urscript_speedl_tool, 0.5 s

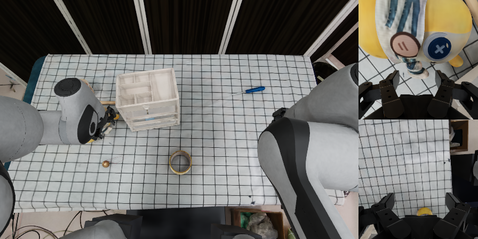R 261 557 148, 0 100 0, -11 0 -99, 85. L -292 805 275, 0 100 -2, 54 2 84, 59. Camera 870, 1 93 37, 100 -1 0

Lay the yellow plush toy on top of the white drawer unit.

speedl(in_tool([0.000, 0.000, 0.000, 0.00, 0.00, 0.00]), a=5) # right
rq_move(0) # right
speedl(in_tool([0.000, 0.000, 0.017, 0.00, 0.00, 0.00]), a=5) # left
rq_move(76) # left
